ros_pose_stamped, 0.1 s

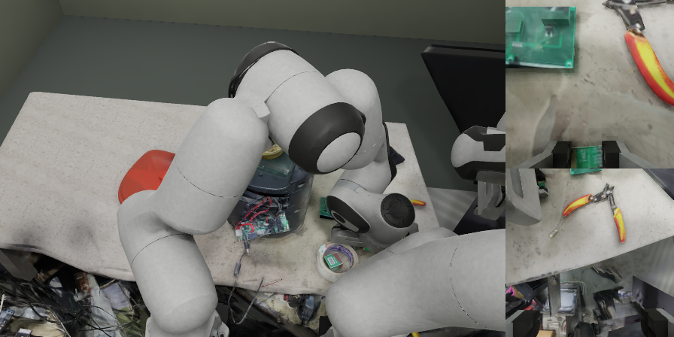R 324 -442 181, 0 0 -100, 98 -20 0, 77. L 260 -222 12, 28 -1 -96, -4 -100 0, 22. Camera -315 5 971, 64 8 -77, 12 -99 0
right_pose: {position: {x: 0.3237, y: -0.4420, z: 0.1813}, orientation: {x: -0.773, y: -0.634, z: 0.001, w: 0.000}}
right_gripper: {position: 0.0766}
left_pose: {position: {x: 0.2599, y: -0.2218, z: 0.0121}, orientation: {x: 0.990, y: -0.022, z: 0.139, w: 0.002}}
left_gripper: {position: 0.0223}

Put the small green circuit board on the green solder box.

right_pose: {position: {x: 0.3238, y: -0.4421, z: 0.1813}, orientation: {x: -0.773, y: -0.634, z: 0.001, w: 0.000}}
right_gripper: {position: 0.0780}
left_pose: {position: {x: 0.2598, y: -0.2215, z: 0.0148}, orientation: {x: 0.990, y: -0.022, z: 0.139, w: 0.002}}
left_gripper: {position: 0.0199}
